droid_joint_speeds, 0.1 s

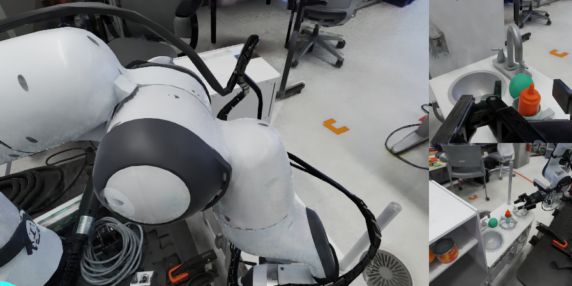R joints -16 72 -13 -96 99 96 16, 573 -38 164, 49 83 -26, 86 -51 -3, 62. Camera 281 -330 874, 26 65 -72, 93 -37 0

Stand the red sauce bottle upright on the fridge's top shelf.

[0.00, 0.02, 0.01, 0.01, 0.04, 0.02, 0.01, 0.29]
